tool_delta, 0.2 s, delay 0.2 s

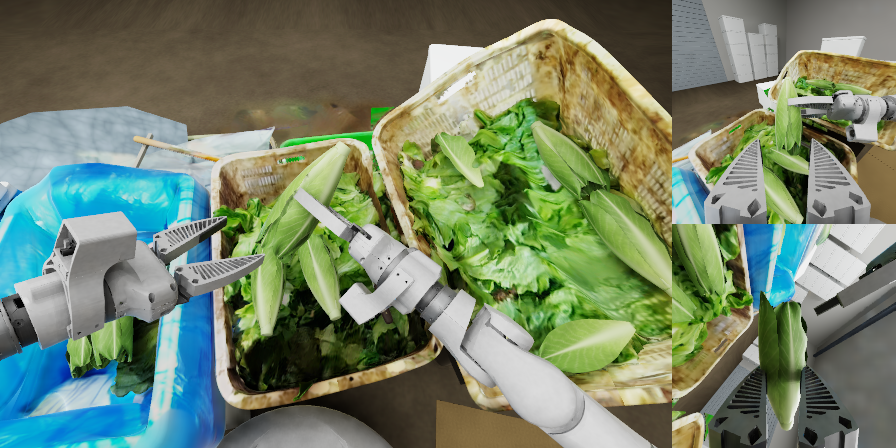R -37 421 321, -71 2 71, -38 -85 -36, 61. L -151 410 236, 61 48 63, 72 -1 -69, 86. Camera 1046, 1 84 55, 100 -1 0

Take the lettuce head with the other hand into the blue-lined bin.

R529516504498501496497 L500501504499500501501
